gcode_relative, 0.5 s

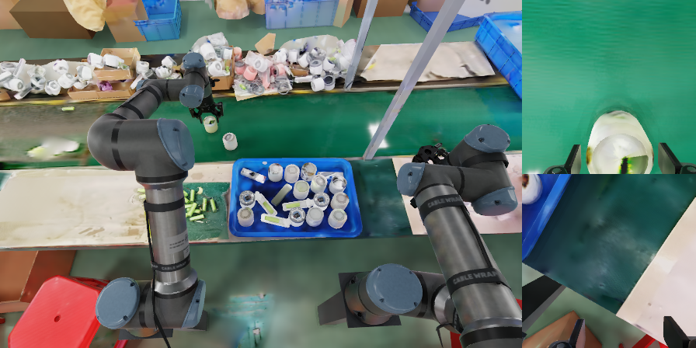R 260 -532 173, 0 0 -100, 51 -86 0, 71. L 747 187 46, 0 -1 -100, 0 -100 1, 71. Camera -98 -22 975, 51 -1 -86, -5 -100 -2

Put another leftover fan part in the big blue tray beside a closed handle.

T1 G91 G1 X0.0 Y0.0 Z0.0 A0.0 B0.0 C0.0 S71.0
T2 G91 G1 X-0.8 Y-0.1 Z1.0 A0.0 B0.0 C0.0 S70.7
